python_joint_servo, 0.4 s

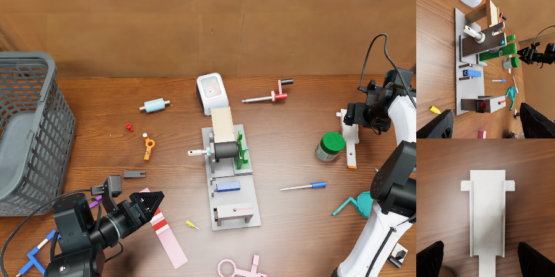R joints -23 134 115 -53 -6 -10, 502 -441 80, 35 -4 -94, -21 -98 -4, 71. L joints 16 38 30 -37 51 -31, 219 170 203, 62 -64 -45, 4 -54 84, 60. Camera 20 36 866, 48 0 -88, -2 -100 -1
right.servo_j([-0.398, 2.335, 2.002, -0.921, -0.106, -0.180])
right.gripper.move(0.071)
left.servo_j([0.271, 0.668, 0.519, -0.651, 0.898, -0.549])
left.gripper.move(0.060)

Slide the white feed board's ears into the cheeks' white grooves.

right.servo_j([-0.405, 2.354, 2.000, -0.903, -0.084, -0.203])
right.gripper.move(0.072)
left.gripper.move(0.059)
